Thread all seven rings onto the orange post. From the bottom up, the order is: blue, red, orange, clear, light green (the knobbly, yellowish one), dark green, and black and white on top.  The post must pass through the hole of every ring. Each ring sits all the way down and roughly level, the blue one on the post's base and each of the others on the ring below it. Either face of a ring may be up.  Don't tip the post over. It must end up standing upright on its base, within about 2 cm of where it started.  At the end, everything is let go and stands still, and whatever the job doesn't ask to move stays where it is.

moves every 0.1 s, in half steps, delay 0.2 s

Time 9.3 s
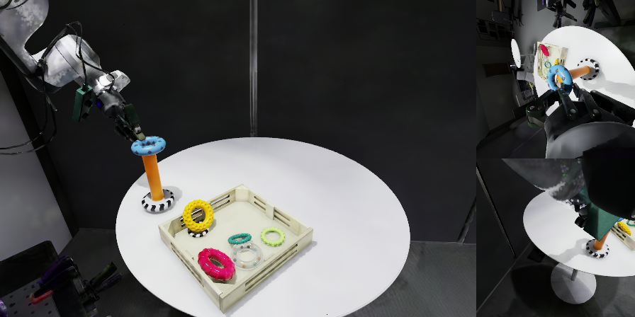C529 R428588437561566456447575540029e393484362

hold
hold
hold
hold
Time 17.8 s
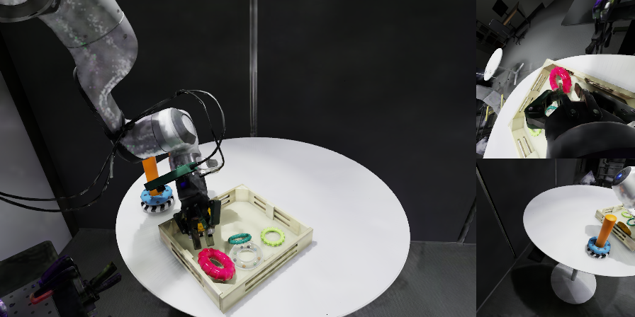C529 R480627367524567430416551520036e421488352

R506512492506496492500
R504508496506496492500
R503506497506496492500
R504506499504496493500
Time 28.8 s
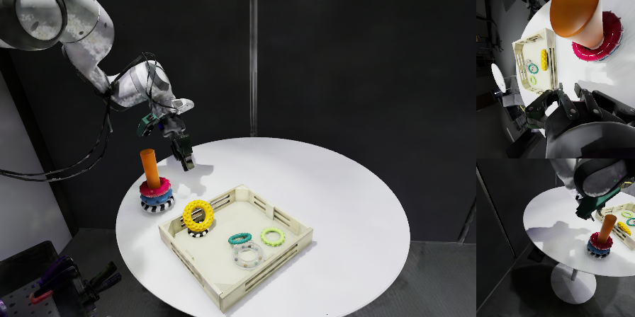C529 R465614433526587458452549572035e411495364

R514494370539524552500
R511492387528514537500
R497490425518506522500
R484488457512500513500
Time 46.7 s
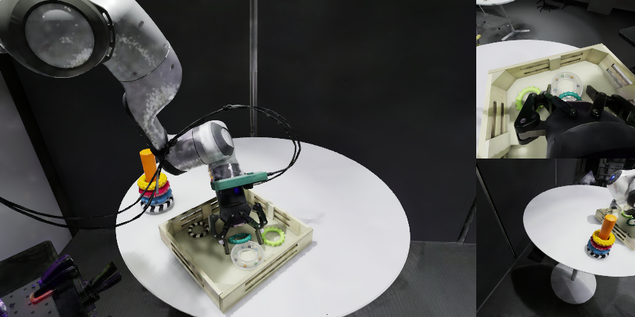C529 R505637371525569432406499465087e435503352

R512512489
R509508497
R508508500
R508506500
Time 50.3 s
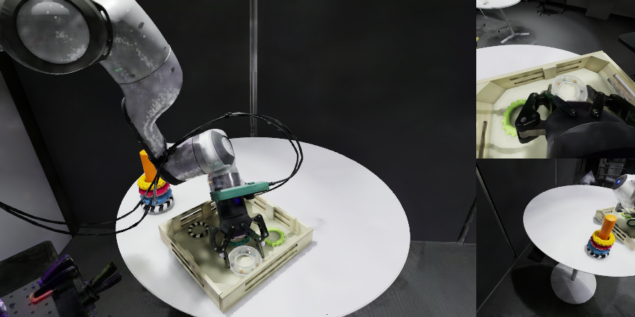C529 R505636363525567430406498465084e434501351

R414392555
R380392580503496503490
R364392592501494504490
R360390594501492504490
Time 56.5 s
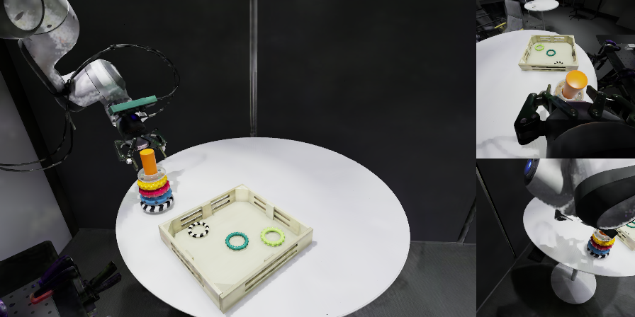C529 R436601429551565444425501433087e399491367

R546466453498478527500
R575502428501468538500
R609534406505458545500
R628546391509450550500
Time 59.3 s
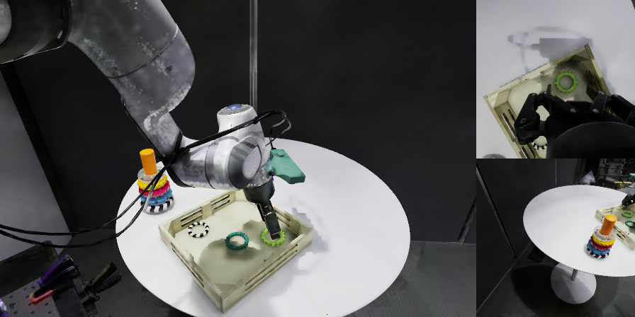C529 R521630388526597505523499403087e442493326

hold
hold
hold
R503508500
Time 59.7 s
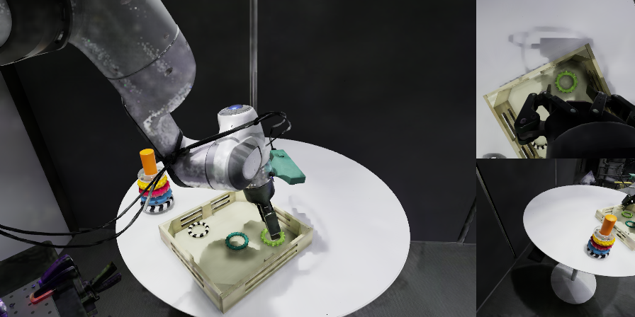C529 R521630388525597506523500403087e442493325

R504516501
R507528502
R510536502
R513542502
R516544502
R516538502
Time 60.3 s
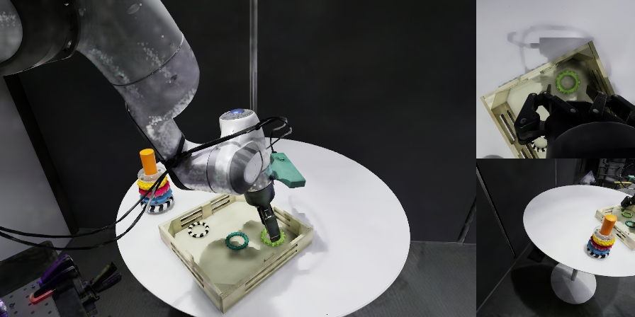C529 R521634388524597506523501403087e444496326

R517532503
R516520502
R513510499
R511504497
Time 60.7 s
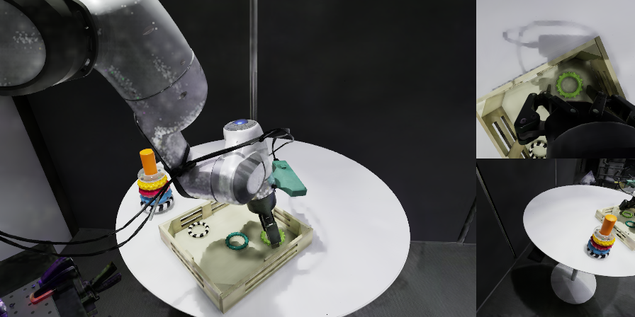C529 R522639389523597507523501403087e446499327

R509502497497498494500
R507500496497498494500
R507502496
R504502496
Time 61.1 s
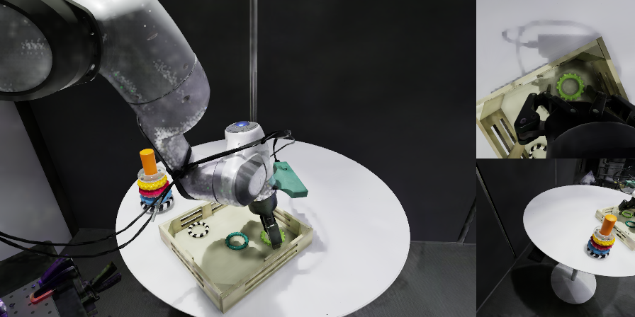C529 R523640389523597507523502403087e447500327

hold
hold
hold
hold
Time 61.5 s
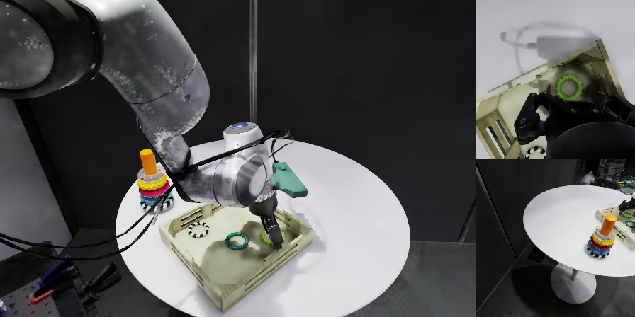C529 R523640389525597506524500403087e447500328

hold
hold
hold
hold
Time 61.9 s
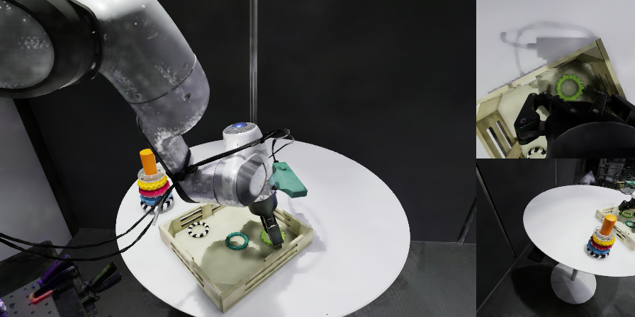C529 R523640389525597506523500403087e446500328

R500498500500500500460
R500498500500500500460
R500498500500500500460
R500498500500500500468
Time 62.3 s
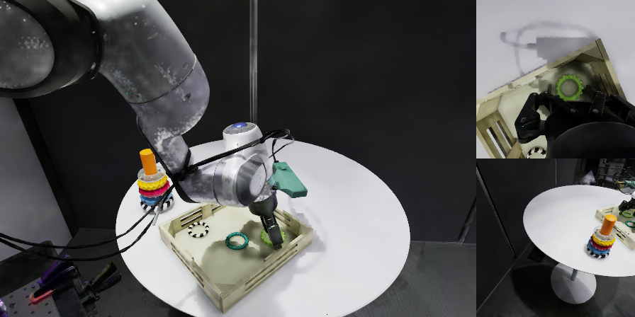C529 R523640389525597506523500403080e446500328

R496502499500500503477
R493504498500500503478
R494504497500500503478
R494504497
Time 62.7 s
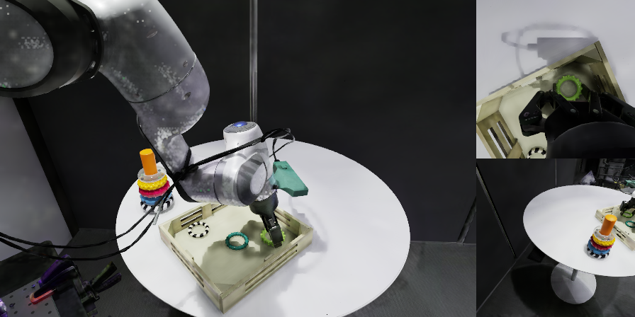C529 R524640389526596506523500403065e446500328

R496504499
R496504499
R496504499
R496504499
R494504497
R494504497
R496504499
R496504499
R496504499
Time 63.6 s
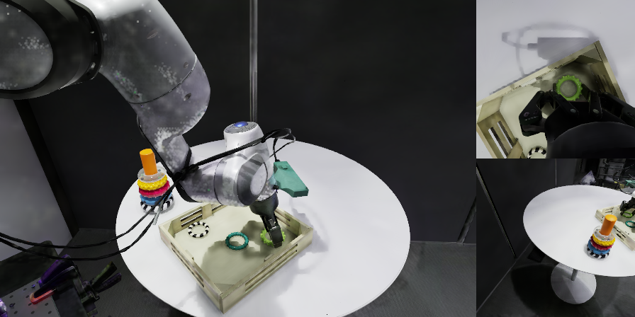C529 R524640389526596506523500403065e447500328

R496490499
R496476499
R484448504
R473420509
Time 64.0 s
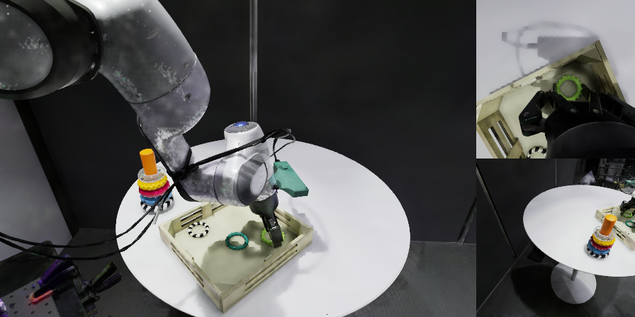C529 R524640389525597506523500403065e446499327

R437400524
R405390534497502494490
R375380543497506494490
R358372546494514494490
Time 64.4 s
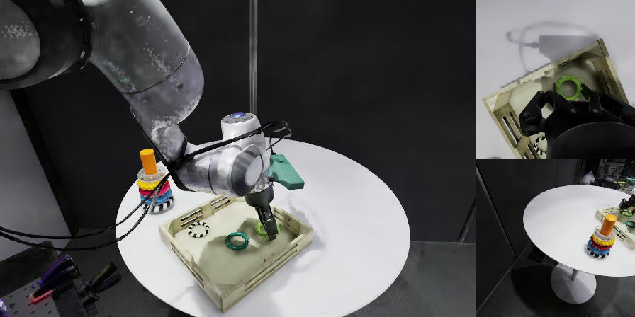C529 R519634392523597508524502403065e443496327

R356360544496518493490
R361350540496520493490
R364348537496522490490
R368352536497524489490
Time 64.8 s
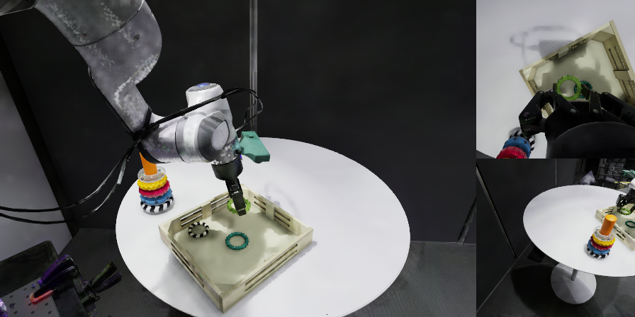C529 R496618404522597506520501402065e428481329

R365362539497526489490
R361372543500526489490
R358388548500528489490
R355398554502528487490
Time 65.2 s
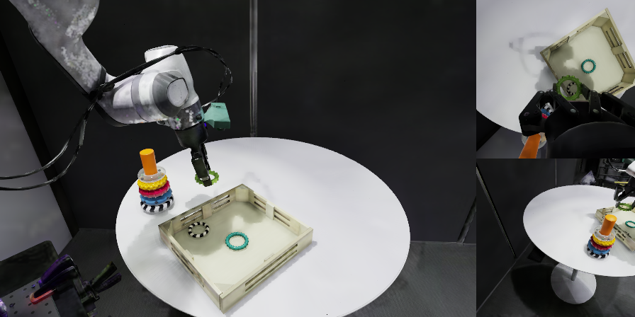C529 R474602412523597501511499401065e410471330

R358416557502528487490
R362426558502528487490
R384442553503526489490
R404450551506524489490
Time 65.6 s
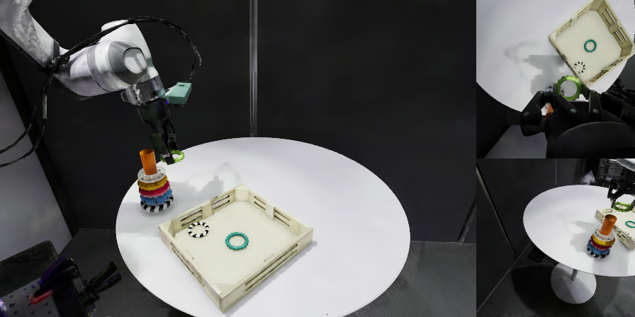C529 R452593420524597497501497400065e398466330

R440470541507518490490
R465488536506516492490
R492498527506512492490
R507506524506508492490
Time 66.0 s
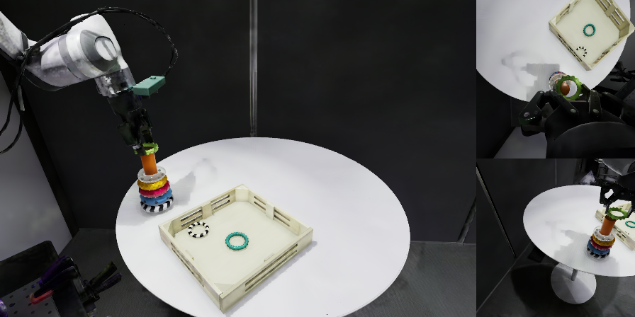C529 R435590425526596494493496400065e392465331

R514502523507506493490
R515494524507504493490
R515490524507504493490
R515490524507504493490
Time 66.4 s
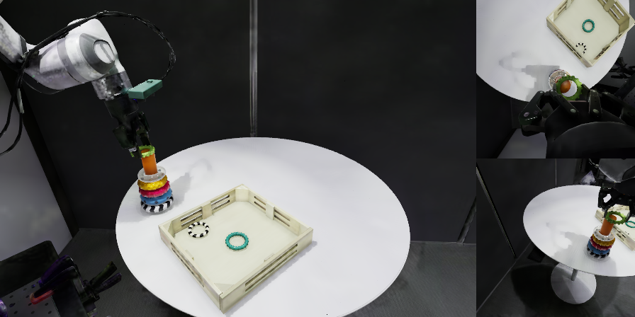C529 R433593426526596493490496401065e393466332

R515490524507504493490
R515490524507502493490
R511490523506502494490
R508490520507500496490
R505490514
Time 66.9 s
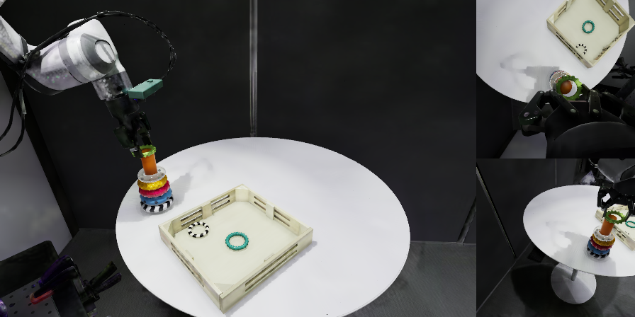C529 R434593426528596494489497401065e393466332

R504490507
R501494501
R501494499
R500496497
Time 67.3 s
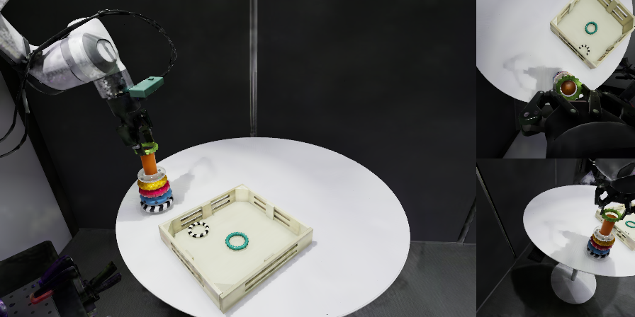C529 R435592429529596496488499401065e394466333

R501496496
R500496494
R500496494
R500496494
R500498494
R500500494
R499500493
R497502494
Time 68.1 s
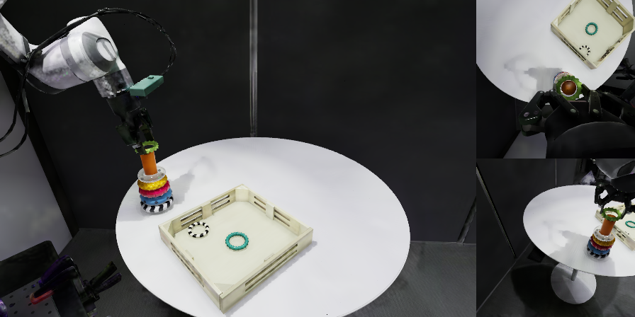C529 R435591429529596497488500401065e393466333

R499502496
hold
hold
hold
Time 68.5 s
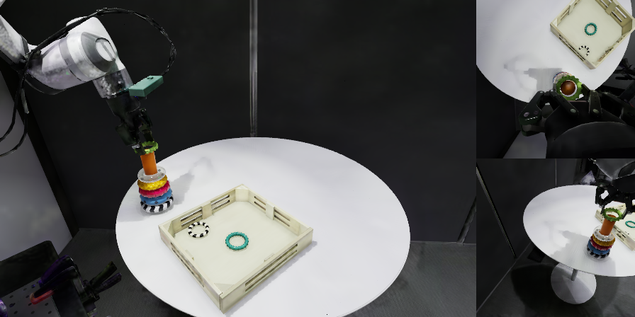C529 R435591429529596496489500401065e393466332

hold
R501506504
R503512506
R503522506
R503530506
R500548506
R497564506
R497576506
